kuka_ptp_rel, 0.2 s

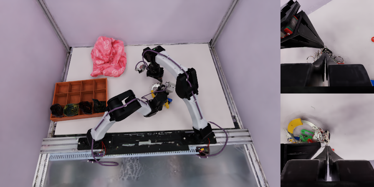R joints 32 138 129 -85 3 -38, 376 -109 71, -4 -8 -100, 94 -34 -1, 3. L joints -64 130 64 57 -45 14, 342 -115 60, 94 -33 -11, -34 -88 -34, 2. Camera -177 47 947, 47 -2 -89, -5 -100 0

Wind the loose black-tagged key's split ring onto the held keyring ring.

R: PTP_REL {A1 0.02, A2 0.13, A3 0.29, A4 -0.21, A5 -0.01, A6 0.01}
R: GRIP(0.0)
L: PTP_REL {A1 -0.16, A2 0.09, A3 0.20, A4 -0.18, A5 -0.09, A6 -0.10}
L: GRIP(0.0)
